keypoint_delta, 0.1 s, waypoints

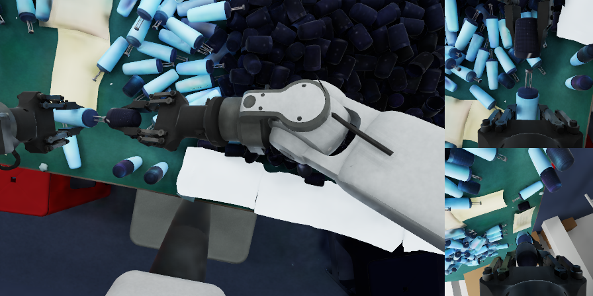R -166 474 -6, -91 42 2, -18 -35 -92, 35. L -260 519 -2, 16 98 8, 2 8 -100, 34. Camera 721, 1 99 -12, 100 -1 0

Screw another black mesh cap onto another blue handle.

R475515498493487468506511533 L500500500500496534502502466
